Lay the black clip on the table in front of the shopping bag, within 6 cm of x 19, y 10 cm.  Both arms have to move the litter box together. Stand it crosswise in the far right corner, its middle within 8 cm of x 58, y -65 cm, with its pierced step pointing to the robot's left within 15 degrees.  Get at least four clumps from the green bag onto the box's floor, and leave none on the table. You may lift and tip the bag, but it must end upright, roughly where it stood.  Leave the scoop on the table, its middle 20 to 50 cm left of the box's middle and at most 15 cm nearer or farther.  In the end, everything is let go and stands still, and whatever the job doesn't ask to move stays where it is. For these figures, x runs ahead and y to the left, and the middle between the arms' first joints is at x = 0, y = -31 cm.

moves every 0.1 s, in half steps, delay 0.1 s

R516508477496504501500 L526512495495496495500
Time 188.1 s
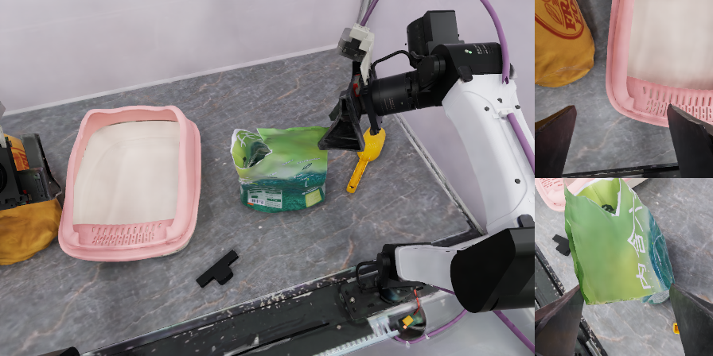C557 R524622352416550522535518592083 L401629327485576563598502521083

R529516452492508502500 L553526490490490490500
R543532439472526503500 L598548481479482484492
R544538434458538506500 L624564470471472479492
R536544452445548511500 L634572464468462482490
R529546470435556513500 L631580460464454485500
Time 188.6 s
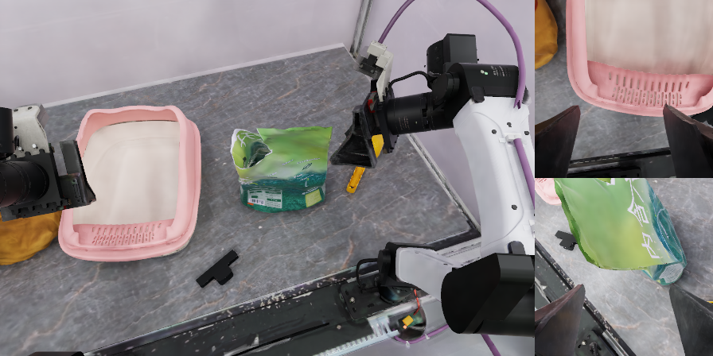C557 R531627345420553528548528583083 L418635326492582556598497520075

R526546485429560514500 L625582459467448490493
R527542495429562512500 L621580460471446496500
R531538500429564512500 L618578459478444500494
R533536502429564512500 L619574461483444505500
R531538504429564512500 L623566462493442507500
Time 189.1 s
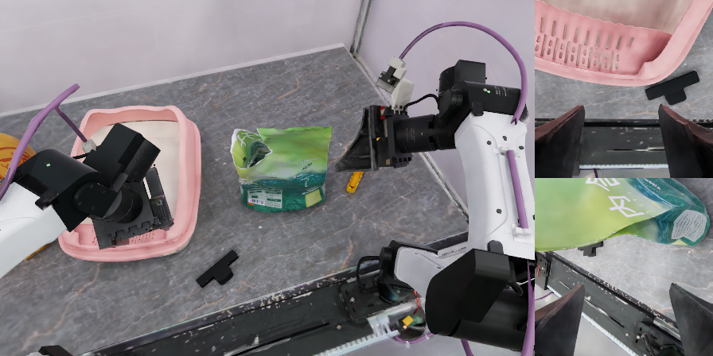C557 R537635343428560533569559543083 L447652317488593534593499536066

R529538502427564514500 L626556467502442508500
R521536504425562515500 L617538475512444508500
R518534507425562515500 L602530482516448507500
R509532513423562515500 L565526489518456507500
R503532518423562515500 L538526495516464507500
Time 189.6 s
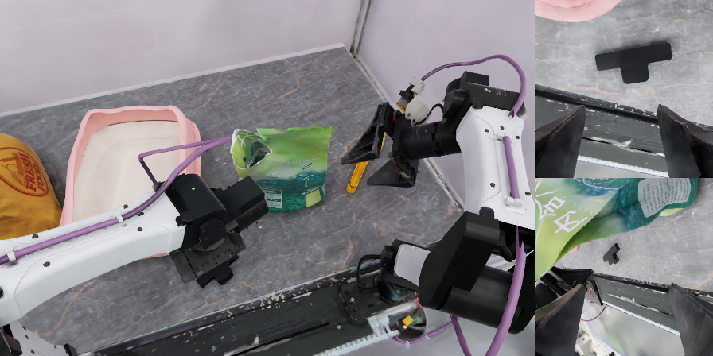C557 R541642344435569530569571487083 L474666309476594526583505556065

R497530525423562515500 L509512502514474508500
R494532530425562515500 L496500511511482506500
R486532533425560515500 L492490512509488506500
R482532534423560515500 L490488512507492505500
R481534536423560515500 L490488510505496505500
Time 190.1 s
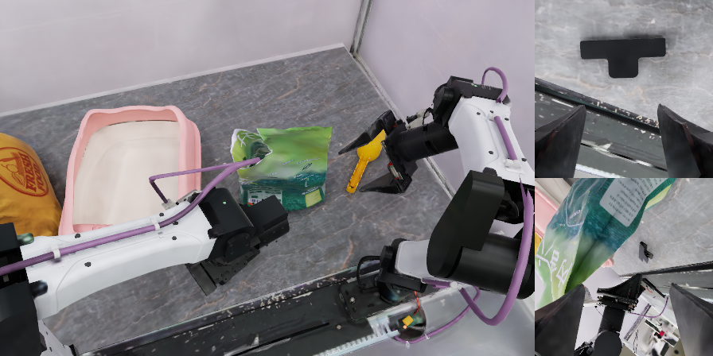C557 R541647348437575520551560438083 L478670307472592527576504565065

R483536536423560515500 L490488510505496507500
R484534532429554512500 L491488508503498506500
R483530530435550511500 L493492503503498506500
R480524522449538508500 L492498500
R476518515460530506500 L493502497
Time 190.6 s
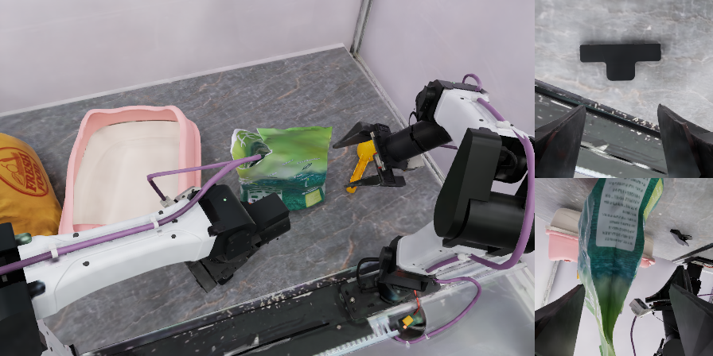C557 R538654355435575506519525405083 L477668309471591529574503567065

R481510508474520505500 L498502498
R486506503484512503500
R494502501490508502500
R494500499494504501500
R493500497494502503500
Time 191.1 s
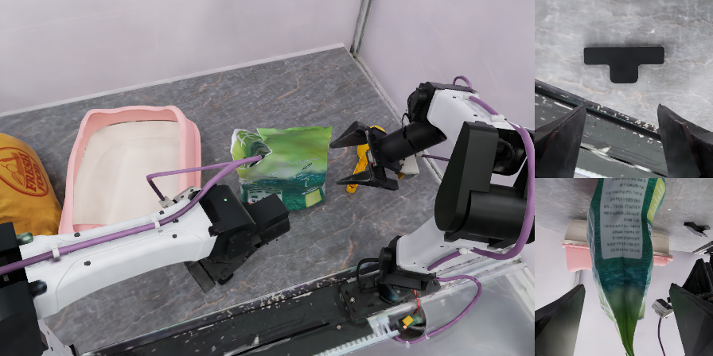C557 R536656357434575505509514401083 L476668309469591529574504567065

R493500495
R495500495
R495500497
hold
hold
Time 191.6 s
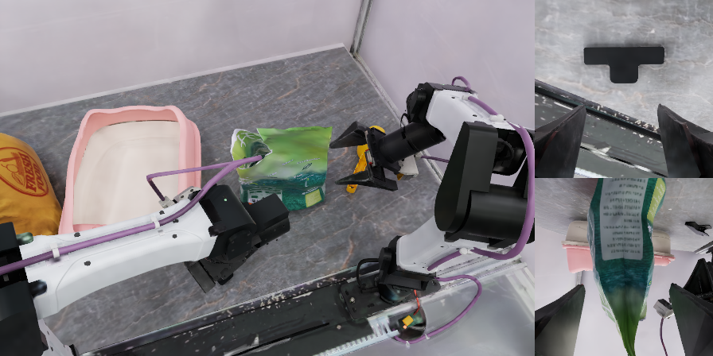C557 R535656357434575504508512401083 L476668309469591529574504567065

hold
hold
hold
hold
hold
R477500496500494500500 L502524502
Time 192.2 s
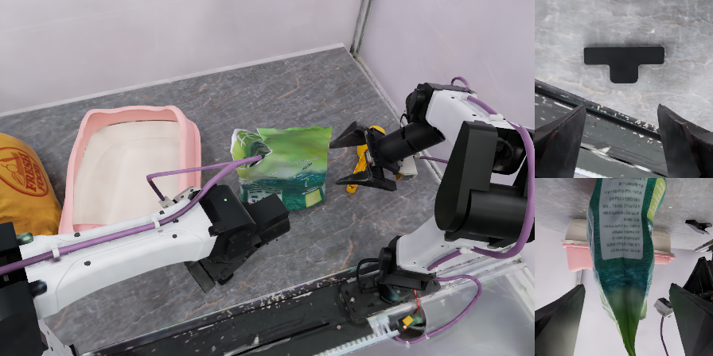C557 R535656357433574504508512401083 L476668309469591529574504567065

R454500493500490500500 L503548504
R427500490500490500500 L503578504
R413498494 L502600502
R425494502 L505590503
R440488508506506499500 L509572506
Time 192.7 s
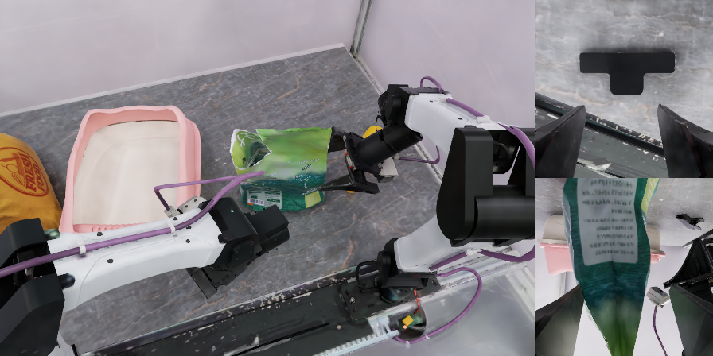C557 R523657353433574496517509402083 L476678308467590527574507567065

R462492514506508499500 L512546508503500493500
R474496513504508497500 L510534508503500493500
R486498513506508497500 L505522505
R496498511506506497500 L500516502
R502498510507504497500 L498512498
